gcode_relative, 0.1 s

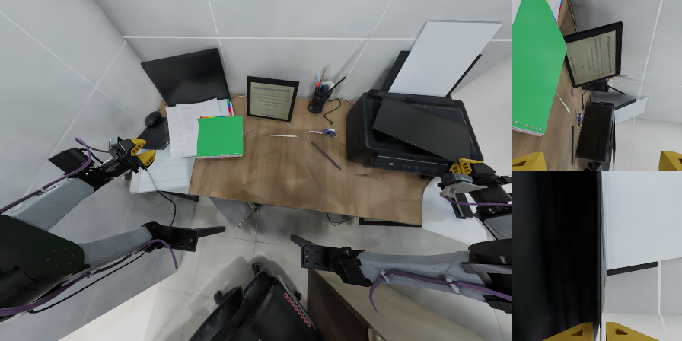R 348 -664 169, 97 20 -11, 12 -5 99, 2. L 306 390 190, 80 -58 -17, 16 -7 98, 50. Camera 102 -59 628, 33 9 -94, 11 -99 -6

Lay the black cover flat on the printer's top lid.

T1 G91 G1 X0.0 Y0.0 Z0.0 A0.0 B0.0 C0.0 S0.0
T2 G91 G1 X0.0 Y0.0 Z0.0 A0.0 B0.0 C0.0 S49.5
